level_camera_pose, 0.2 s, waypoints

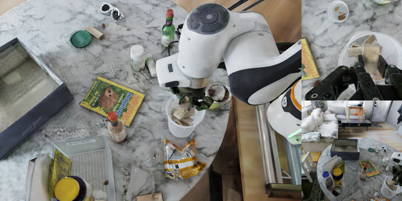R 101 669 325, 2 100 2, 79 0 -62, 25. Camera 816, 0 89 45, 100 0 0
R525667331502600502579500438025

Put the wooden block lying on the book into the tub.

R526671331500600500579500439000
